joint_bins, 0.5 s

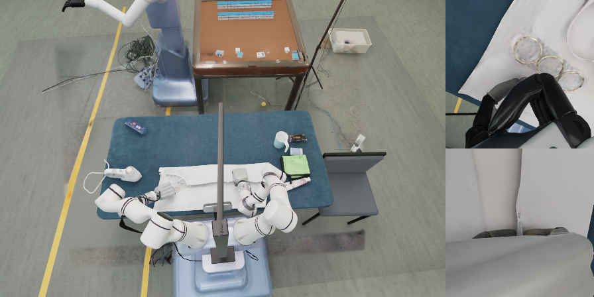R joints 64 -110 -1 -105 -11 100 -43, 323 -99 25, 1 39 -92, 100 6 3, 9, tips -14 99 110, -31 110 139, -28 70 86, -43 79 73, -62 80 69. L joints -38 -76 23 -72 109 65 22, 264 309 4, -21 3 -98, 47 -87 -13, 0, tips 13 99 104, 41 101 135, 33 78 77, 44 84 63, 57 82 49. Camera -166 0 1375, 47 -3 -88, -7 -100 -1

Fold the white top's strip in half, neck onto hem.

128 127 128 129 128 128 128 0 128 128 128 128 128 128 128 128 128 128 128 128 128 128 128 128 128 128 128 128 128 128 0 128 128 128 128 128 128 128 128 128 128 128 128 128 128 128
